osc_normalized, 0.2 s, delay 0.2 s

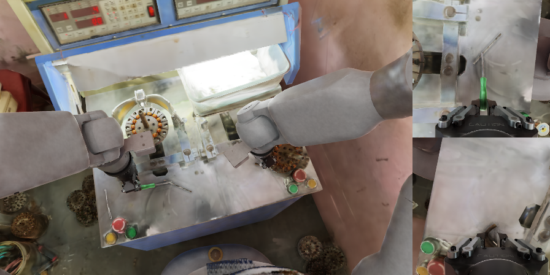R 371 -164 13, 4 -19 -98, 90 44 -5, 21. L 325 196 64, -9 -5 -100, -98 -19 9, 13. Camera 120 35 845, 39 -5 -92, -12 -99 0

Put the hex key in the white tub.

[-0.011, 0.031, 0.131, 0.045, 0.005, -0.026, 1.00, -0.045, 0.097, -0.084, -0.189, -0.064, -0.003, 1.00]
